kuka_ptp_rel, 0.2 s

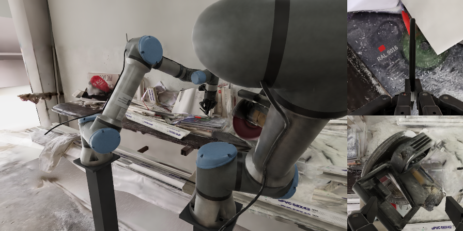R joints -73 -54 -112 -76 82 15, 377 -374 431, 49 0 -87, -2 -100 -2, 88. L joints -109 -123 -78 -65 104 -76, 654 6 141, 15 20 -97, 83 -56 1, 8. Camera -496 -484 501, 80 53 -29, 55 -84 0

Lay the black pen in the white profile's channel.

L: PTP_REL {A1 0.01, A2 -0.14, A3 0.15, A4 0.30, A5 0.09, A6 0.60}
L: GRIP(0.0)
